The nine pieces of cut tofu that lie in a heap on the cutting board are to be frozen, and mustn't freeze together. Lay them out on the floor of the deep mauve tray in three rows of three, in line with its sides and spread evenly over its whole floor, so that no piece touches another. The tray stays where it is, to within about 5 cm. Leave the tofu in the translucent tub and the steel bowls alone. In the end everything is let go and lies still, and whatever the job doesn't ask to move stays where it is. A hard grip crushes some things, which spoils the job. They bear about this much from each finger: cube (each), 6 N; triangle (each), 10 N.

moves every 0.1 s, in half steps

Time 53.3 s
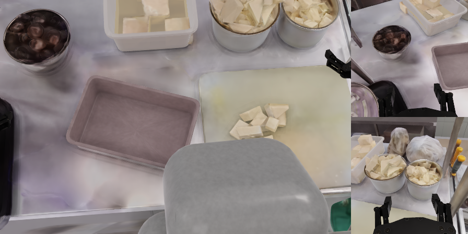C566 R591702386468529590594502533072e587725265 L404701347527557577595498468072e413705235

R491504493494486497500
R483510488488472495500
R483514486487468491500
R480514484487468491500
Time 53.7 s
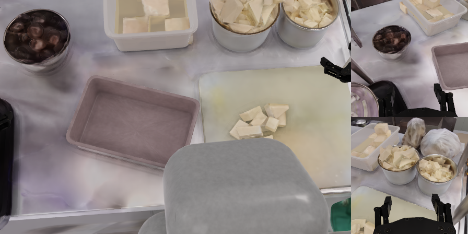C566 R587704383452537579586503551072e598722266 L404701347527557577595498468072e413705235

R474516481487468491500e595460497
R472518481489468491500e595454495
R472530475487468487500
R465528470487466487500
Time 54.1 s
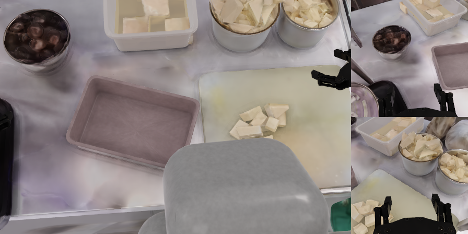C566 R580708378437547562571502570072e615714266 L404701347527557577595498468072e413705235

R463524470489466487500
R463524472491466487500e565446509
R463524470493468487500e567440509
R469532469492468483500
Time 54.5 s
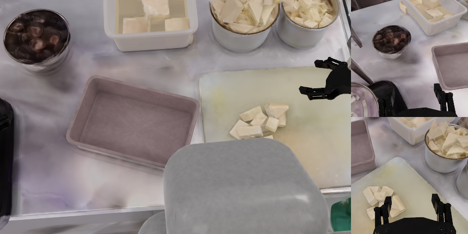C566 R571713371429556543552501585072e626704269 L404701347527557577595498468072e413705235

R465530468491466485500
R463524470493466485500
R467524473495468485500e539442532
R468522475497468486500e541436536
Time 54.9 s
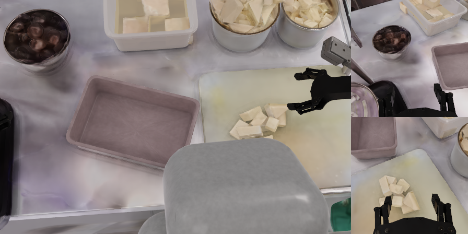C566 R563718364427564522530501595072e632696276 L404701347527557577595498468072e413705235

R478524476498468482500
R476518478498466484500
R487506491499480490500
R489504493501482492500e511464531
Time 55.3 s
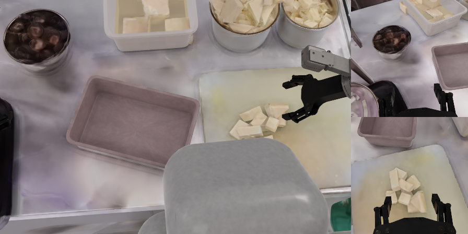C566 R559721360430571507511501599072e635689283 L404701347527557577595498468072e413705235

R487510489499476488500e514450538
R495508493501482488500
R494502495503482492500
R493506491501480492500
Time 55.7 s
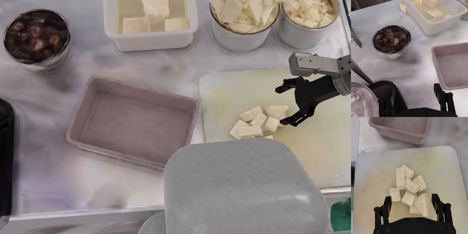C566 R557723358435576497496501600072e636682289 L404701347527557577595498468072e413705235

R493506493501482490500
R496502498501488492500
R496502498501484492500e501462526
R496504496503480490500
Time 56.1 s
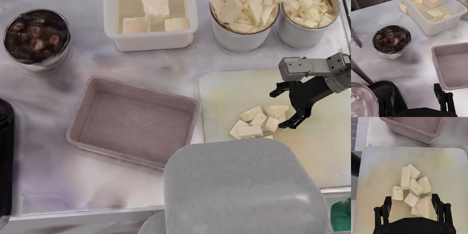C566 R556725356440579489484501599072e636676295 L404701347527557577595498468072e413705235

R498502498505478488500
R498500498503488494500
hold
hold
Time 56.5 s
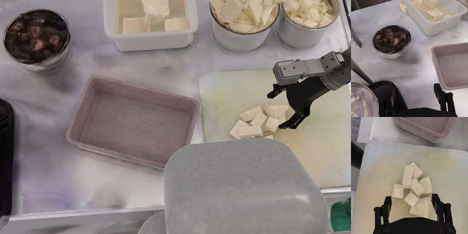C566 R555725356444582486477500597072e636672298 L404701347527557577595498468072e413705235

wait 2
R486508497502504496495
R469514491503506490495
R452526479506510482495
R440532478508514479495e488496521
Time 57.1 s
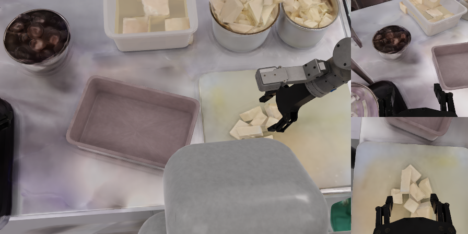C566 R549729354452587494485499599067e635672300 L404701347527557577595498468072e413705235

R442540474508512479495e483498530
R450544477508512479495
R464544482504510484495
R477544488501504490495
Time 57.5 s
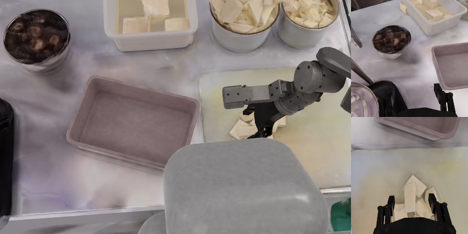C566 R541738351464593502494495600060e631674305 L404701347527557577595498468072e413705235

R491540493500502496495
R494534495498500500495
R498528498498500500495
R498524498500500500495
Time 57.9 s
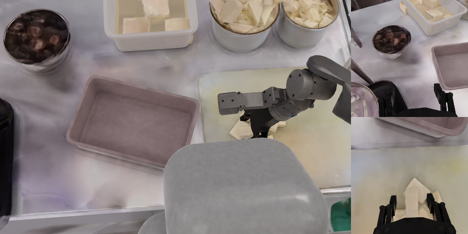C566 R540744351465594503495495600054e630676306 L404701347527557577595498468072e413705235

R498514498500500500495e500496502
R498506498498500500495e500492504
R500498502500498500495
R500498500500500500495
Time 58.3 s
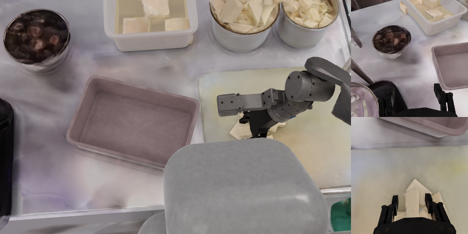C566 R540745351465594502494496600048e630676306 L404701347527557577595498468072e413705235

R500500498500500500495
R500500498500500500495
R500500500500500500495
R500500500500500500495
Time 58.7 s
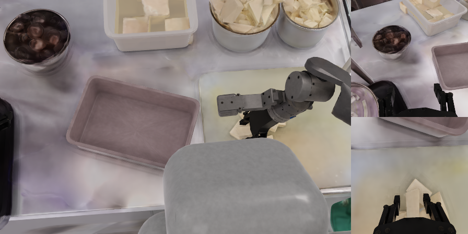C566 R540745351465594502494496600041e630676306 L404701347527557577595498468072e413705235

R500500500500500500495
R500500500500500500495
R500502500500500500495
R500500500500500500495
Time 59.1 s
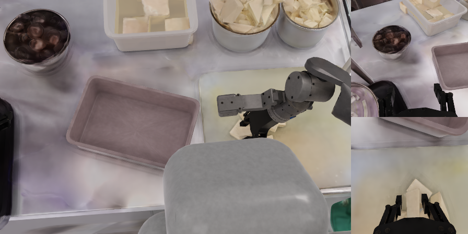C566 R540745351465594502494496600035e630676306 L404701347527557577595498468072e413705235

R500500500500500500495
R500500500500500500495
R500500500500500500495
R500500500500500500495
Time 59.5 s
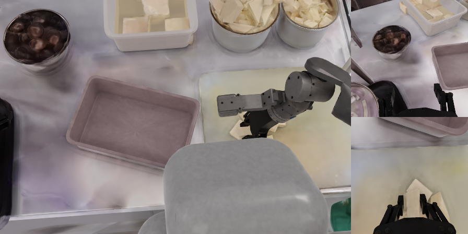C566 R540745351465594502494496600029e630676306 L404701347527557577595498468072e413705235

R500500500500500500495
R500500500500500500495
R500500500500500500495
R500500500500500500495
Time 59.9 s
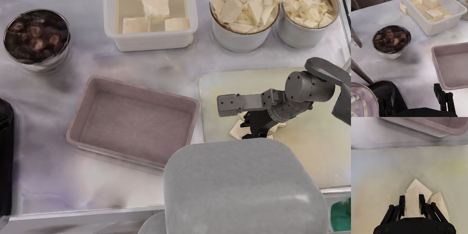C566 R540745351465594502494496600024e630676306 L404701347527557577595498468072e413705235

R500500500500500500495
R500500500500500500495
R500492500500500500509
R500484500
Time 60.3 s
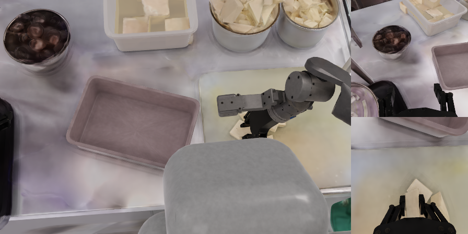C566 R540745351465594502494496600024e630675306 L404701347527557577595498468072e413705235

R500468502
R500458502
R500450504
R500448502
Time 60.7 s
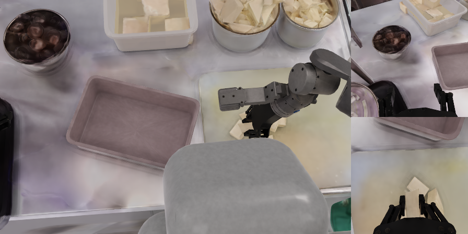C566 R540737351465594501494496600024e630673307 L404701347527557577595498468072e413705235

R500468504
R500488504
hold
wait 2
R492478499500502500500
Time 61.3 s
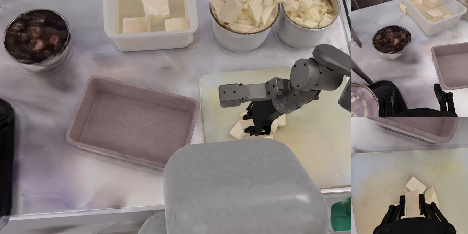C566 R540733351465594502495496600024e630671308 L404701347527557577595498468072e413705235

R484458500500504500500
R453466503500506500500
R431486503500508500500
R428496499500508502500e455506546
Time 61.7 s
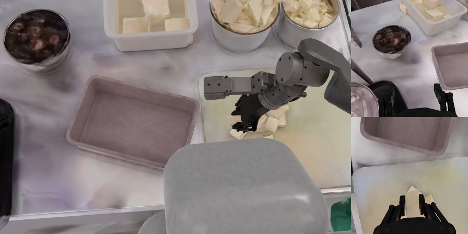C566 R530728351465594503501497600024e624671314 L404701347527557577595498468072e413705235

R430500501498510502500e451506543
R431502505498510498500
R426502501498508500500
R457502512504508496500e464434541
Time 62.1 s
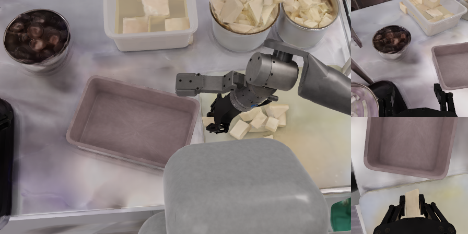C566 R517729351464593503508500600024e615665324 L404701347527557577595498468072e413705235

R455502510504508496500e456452536
R439502506500508498500
R427502505500508498500
R453504503500506498500
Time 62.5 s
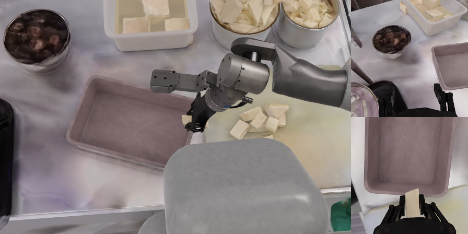C566 R505729352466594506515500599024e604660331 L404701347527557577595498468072e413705235

R457516504500504500500
R445528503500508500500e448508521
R432534495498508500500e436510522
R460520500
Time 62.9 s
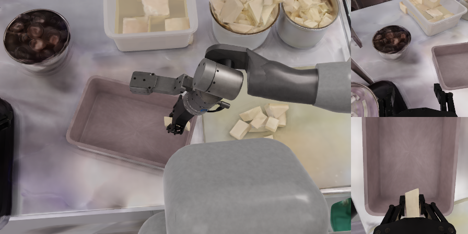C566 R495734352466594507520500598024e595661334 L404701347527557577595498468072e413705235

R476536500
R478560502e471506507
R477568494498502500500e467502509
R488540497
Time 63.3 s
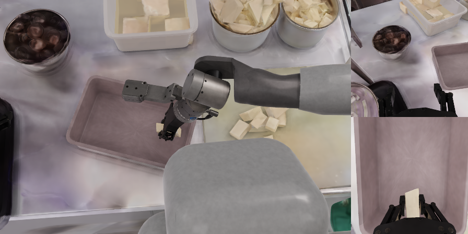C566 R490744352466594507521500598024e589662336 L404701347527557577595498468072e413705235

R496532500
R496536500e485490505
R498538496e483486504
R502528502
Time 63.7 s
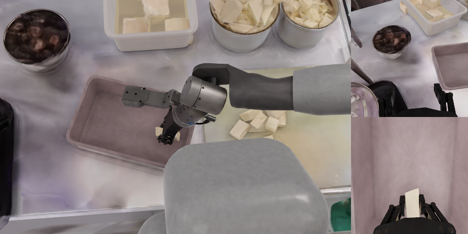C566 R490750353466594508522500598024e587661336 L404701347527557577595498468072e413705235

R500516500
R498516496
R498516498e488488503
R498518496e488484503
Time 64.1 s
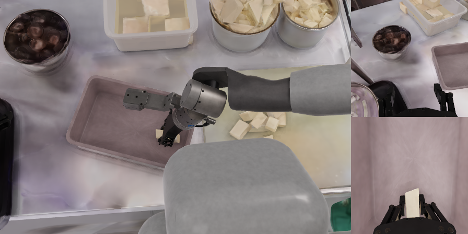C566 R490753352466594507522500598024e586661336 L404701347527557577595498468072e413705235

R500512502
R500512500
R498512498
R498512496498498500514
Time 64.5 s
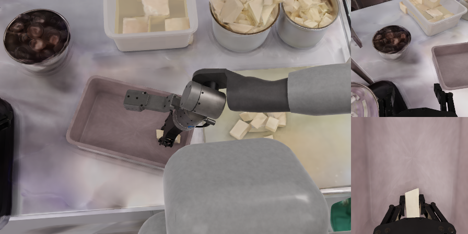C566 R490755353466594507522500598026e585661337 L404701347527557577595498468072e413705235

R498508498500498500508
R498504500
R498502498e494492501
R498502496e494492501
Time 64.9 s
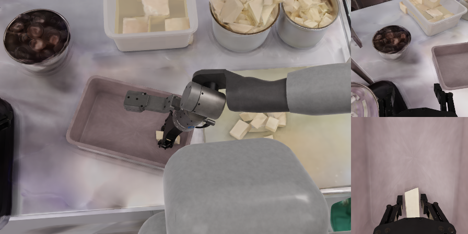C566 R490756353466594507521500598033e584660337 L404701347527557577595498468072e413705235

hold
hold
hold
R498484498
R500466498
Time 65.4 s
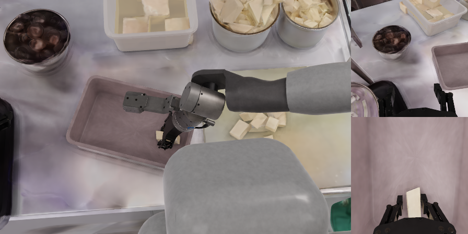C566 R489754352466594507521500598033e585659337 L404701347527557577595498468072e413705235

R506444505
R511430507
R539422510502506498500
R565420513504508498500
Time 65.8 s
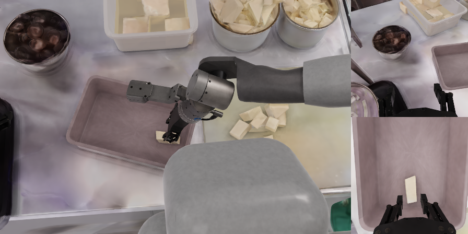C566 R495741352467594508523500597033e591651336 L404701347527557577595498468072e413705235

R575450514506512497515e562446480
R573478511509514495515e550456479
R575492510509514493509
R550494505504510496500
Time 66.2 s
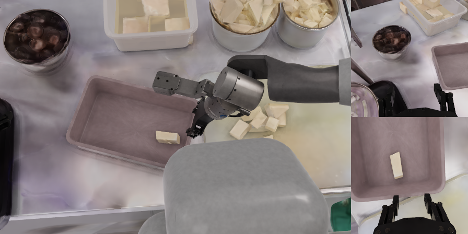C566 R509736354472595516532494595046e602644331 L404701347527557577595498468072e413705235

R550496505505512494500
R566496507507516493500e532474481
R576496508507518491500e537472476
R552496507505514492500
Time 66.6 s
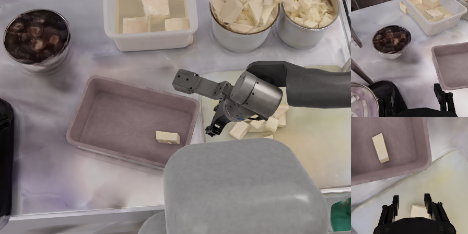C566 R521735355479595522541488590046e608641328 L404701347527557577595498468072e413705235

R550498505505514494500
R566498507507518493500
R574498505507520491500
R548496503505514494500e516480485
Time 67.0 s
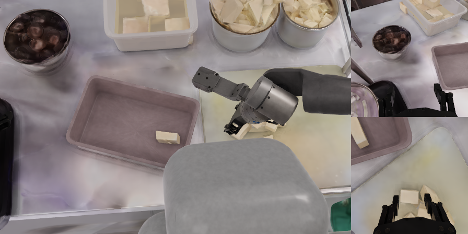C566 R533735356487595528551482584046e614639324 L404701347527557577595498468072e413705235

R538496504503512494500e509480489
R542496506505514492500
R540498506505512494500
R532500503503510494500
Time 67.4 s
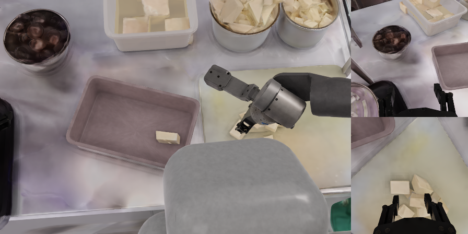C566 R541735357494595532557477579046e616637322 L404701347527557577595498468072e413705235

R522500502500508496500
R516498502500504498500
R518498502502504498500
R518498502502506498500
